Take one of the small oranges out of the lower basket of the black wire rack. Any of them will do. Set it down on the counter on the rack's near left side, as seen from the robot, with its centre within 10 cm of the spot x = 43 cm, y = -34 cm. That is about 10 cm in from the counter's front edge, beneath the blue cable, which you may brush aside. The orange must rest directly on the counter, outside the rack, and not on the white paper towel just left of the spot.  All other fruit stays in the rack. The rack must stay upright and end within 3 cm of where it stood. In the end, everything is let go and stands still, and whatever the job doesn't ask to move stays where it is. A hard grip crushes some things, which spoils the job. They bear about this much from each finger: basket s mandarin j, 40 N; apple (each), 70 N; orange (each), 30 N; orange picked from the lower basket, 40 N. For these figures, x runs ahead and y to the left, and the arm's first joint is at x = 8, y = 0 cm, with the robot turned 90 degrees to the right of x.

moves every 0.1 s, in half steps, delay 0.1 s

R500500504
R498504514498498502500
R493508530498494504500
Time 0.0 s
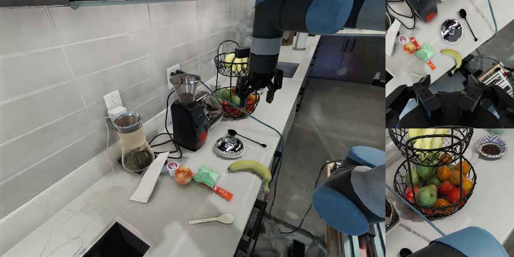C533 R549573386500600503594499533085

R490512550496492506500
R488518572496488510500
R487524596496484512500
R488530618495480516500
R494534638495478518500
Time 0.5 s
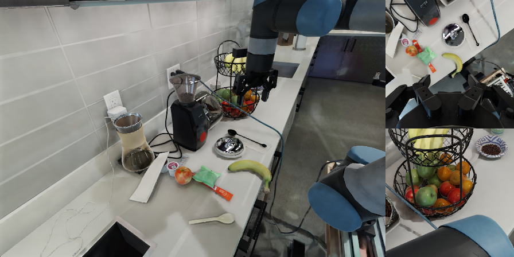C533 R547576398494600500592505540085

R503540658497474522500
R514544677499472524500
R530548691503470526500
R546552702507470528500
R565556710511470530500
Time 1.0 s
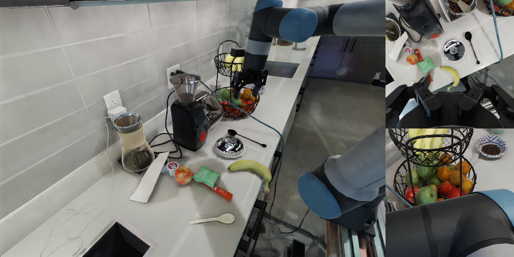C533 R548581421483599498585515551085

R583558715517468531500
R603560715521468531500
R623562712525468529500
R640562703529470527500
R654562691533472525500
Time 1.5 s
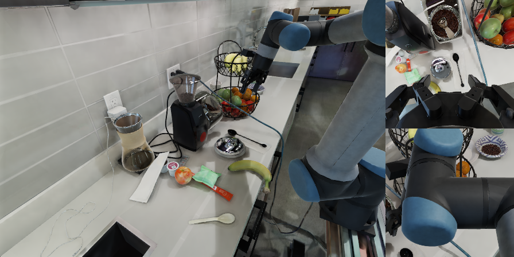C533 R562590453468595504572522566085

R664562677535474521500
R671560662537476519500
R674556644538478515500
R670554625538480511500
R661548605536482509500
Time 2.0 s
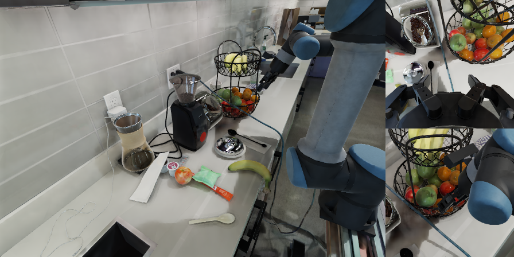C533 R586599478457589516560515578085

R647544587532486507500
R628538570528488505500
R604530553522490503500
R577522536516494503500
R551516522510496500500
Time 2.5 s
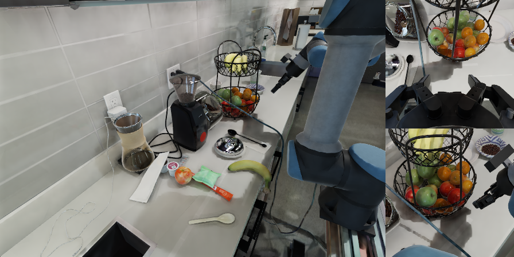C533 R606604490453584526554504584085

R530510511506498500500
R516506507
R508504502
R504504500
R502504500
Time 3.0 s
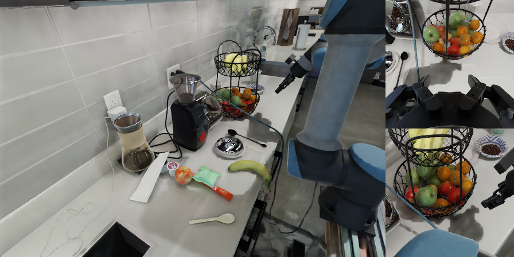C533 R609605491453583528553502585085

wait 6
R494502510502496502500
R479508541508482502500
R455518587518462507500
R428534634528442509500
R397552669538426511500
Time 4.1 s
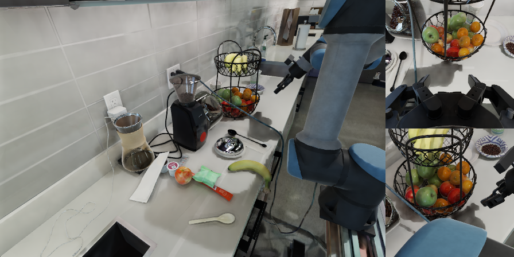C533 R607607497448581527545500589085

R374572686544418513500
R360586682546418515500
R363588660544426515500
R386576622536442511500
R417552579524462509500
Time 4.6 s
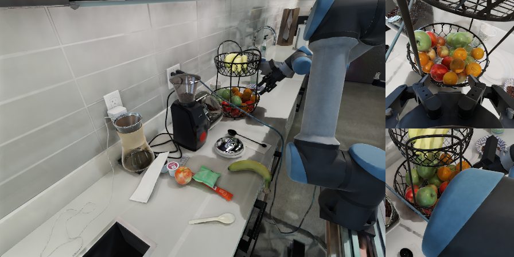C533 R589619523433572520508481598085

R448530546514478504500
R469514525508488502500
R484504511504494500500
R490500506
R492498504
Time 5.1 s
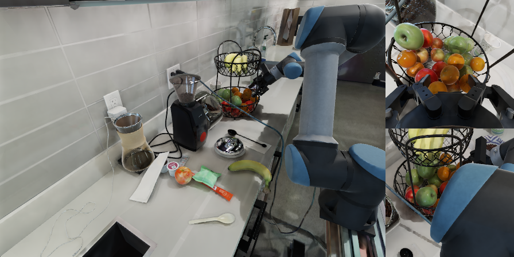C533 R583623529430570517499475597085

R494498502
R496498502
hold
hold
hold
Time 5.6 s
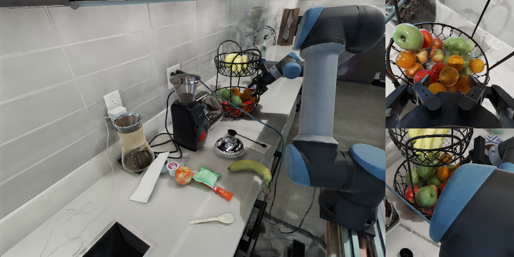C533 R582622529430570517499474597085

hold
hold
R494510502500500500480
R488520504500500500480
R480528505500500500480
R476534505
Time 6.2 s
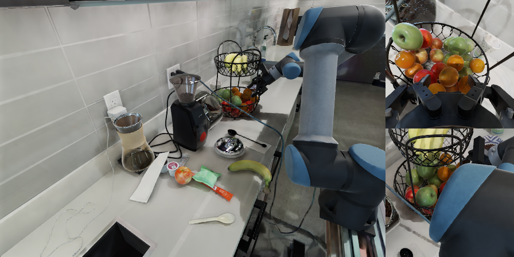C533 R582624530430570517499474597070

R478530505500500502495
R480528503
R482526503
R484520501
R488516500
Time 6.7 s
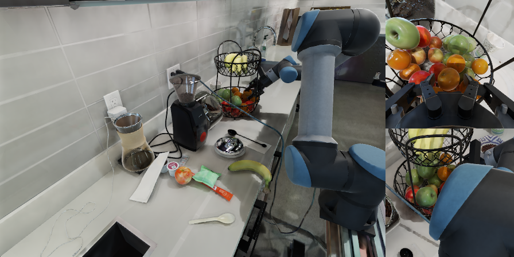C533 R579628531430569518499474597065

R490512500500500500480
R494508498500500500480
R496506498500500500480
R496506496
R498504496498500500495
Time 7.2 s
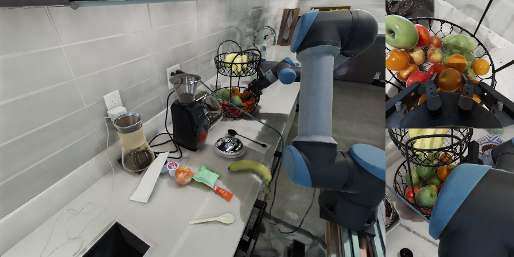C533 R578628531430569518499474597046

R498504496
R498504498
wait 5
R506488500
R512478498
R518466499
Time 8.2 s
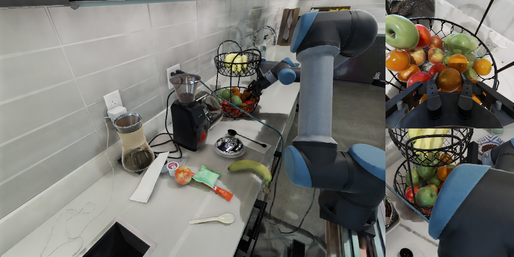C533 R577629530430570517499476597046

R522456499
R526448501
R528444501
R530442503
R530440503
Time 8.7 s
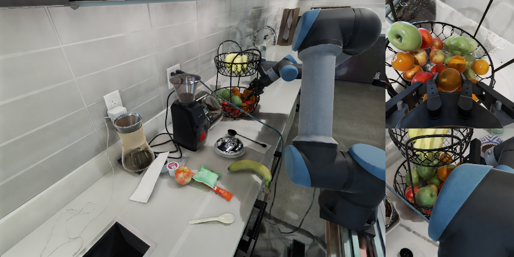C533 R580625529430570516498476597046

R526448503
R532456499
R536462495
R542466491
R546468487
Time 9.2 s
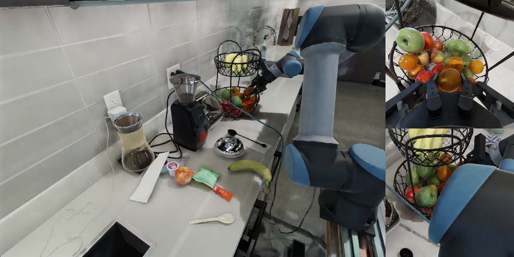C533 R583620529430570516498476597046

R548470486
R551472484
R551472484
R551474484
R542476485
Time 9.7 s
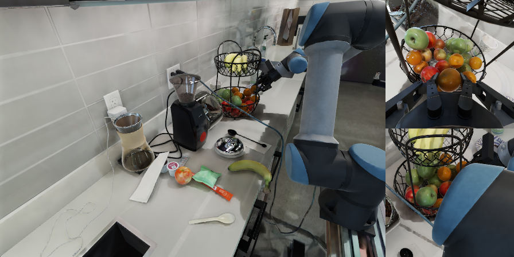C533 R590617526430570516498476597046

R538472485
R534466485
R535460483
R535456481
R535456481
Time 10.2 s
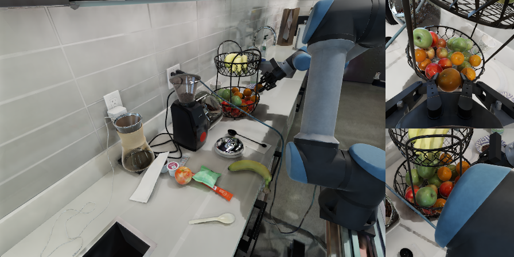C533 R594614524430570516498476597046

R535454481
R535454479
R535454479
R531462483
R522470489
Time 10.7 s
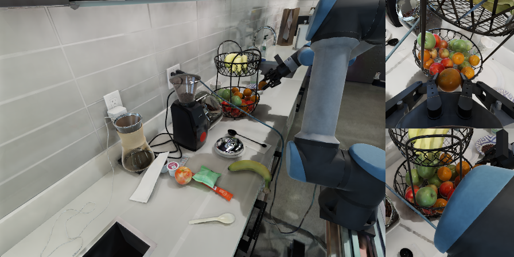C533 R599609521430569516498476597046

R516478495
R512482496
R508486498
R508488500
R506490500
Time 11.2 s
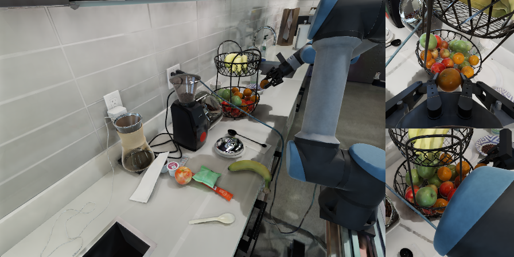C533 R600607520430569517499475597046

R504492500
R502496500
hold
hold
hold
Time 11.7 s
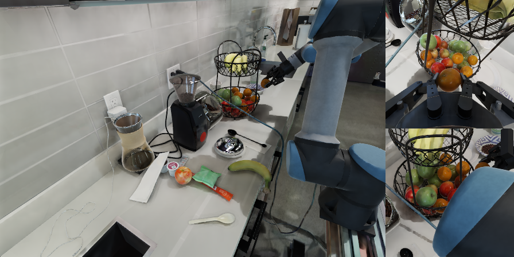C533 R601606520430569517499475597046

hold
R498510496498502500500
R499532482494508502500
R499564458486516506500
R496600430478526507500
R493628398470536509500
R486648367462544513500
R479658343458550513500
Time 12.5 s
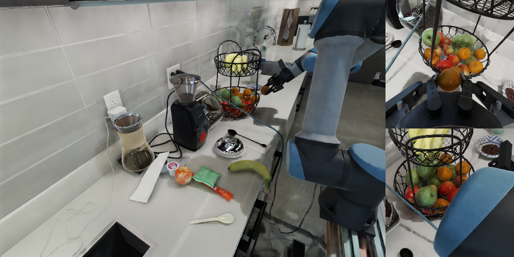C533 R600621508430569519514487598046

R470654325456552515500
R462640319458552515500
R458620325460548515500
R459594345466542513500
R468566379474532509500
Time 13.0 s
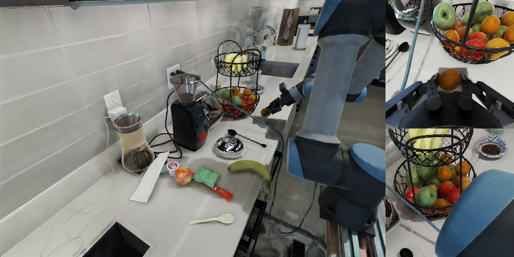C533 R595642483430568522538509592046

R479540419484520505500
R487522454490512504500
R493510476496506502500
R496506490
R498502496
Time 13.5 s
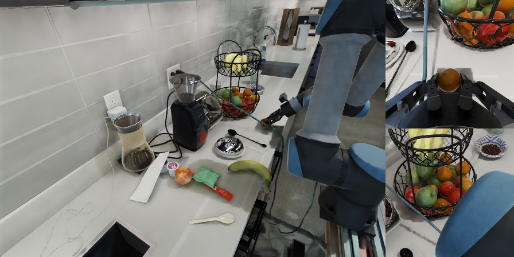C533 R593645475430568523544515588046

hold
hold
hold
hold
R502500500500500500515
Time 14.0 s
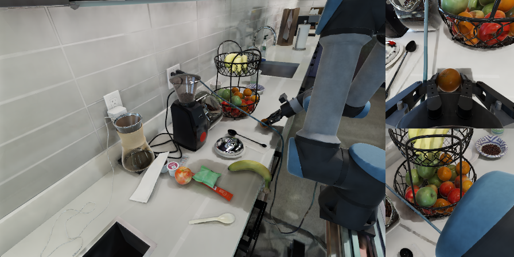C533 R592646475431568523545515588046

R502498500500500500515
R508488498500500500515
R514478496500500500515
R520470495
R524464493
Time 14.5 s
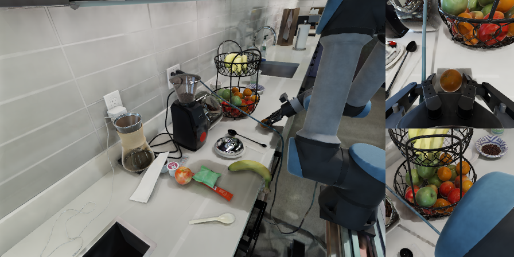C533 R593644474430568523545515588060

R526460493
R526460493
R526458493
R528458493
R522466495
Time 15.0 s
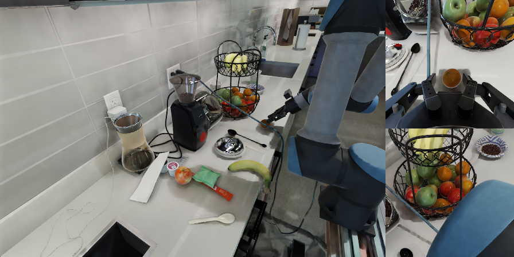C533 R597638473430568523545516588061

R522466495
R524466495
R526462495
R526460495
R528458493
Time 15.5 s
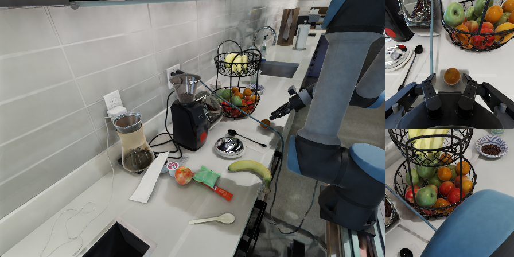C533 R600633472430568523545516588061

R528458493
R528458493
R528458493
R522466495
R516474497
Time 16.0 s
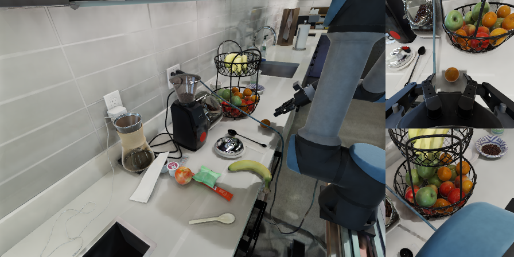C533 R604627470430568523545516588061

R510484498
R506490500
R504494502
R504496502
R502498502
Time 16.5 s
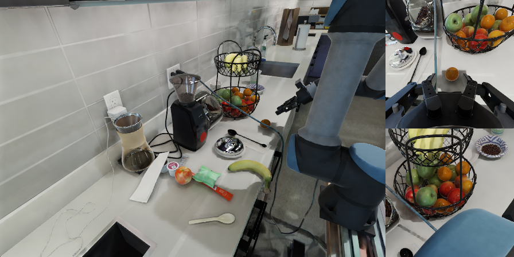C533 R605625470430568523545516588061

hold
hold
hold
hold
hold
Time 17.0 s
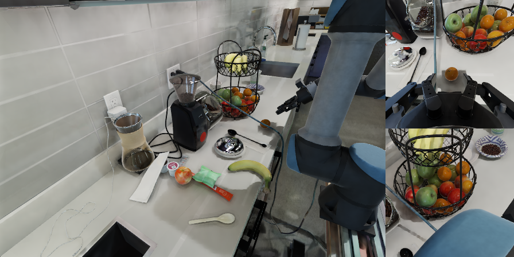C533 R606625470431568523545515588061

hold
hold
hold
hold
hold
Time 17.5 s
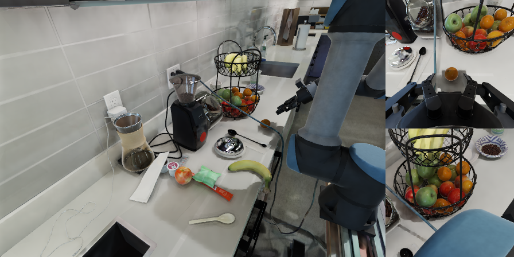C533 R606625470431568524545515588061

hold
hold
hold
hold
hold
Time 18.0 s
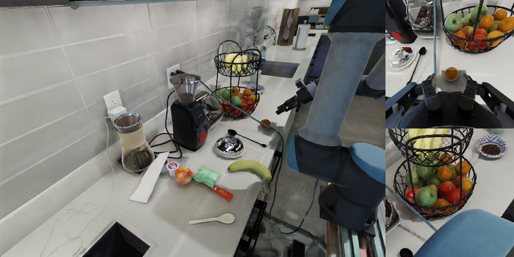C533 R606625470431568524545515588061

done
